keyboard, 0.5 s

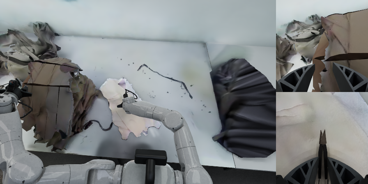R -79 1117 644, -15 85 51, 96 1 27, 14. L -649 749 548, -27 50 82, 93 35 9, 39. Camera 1141, 1 82 57, 100 -1 0

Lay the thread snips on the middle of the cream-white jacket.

R> r1 w1 z27
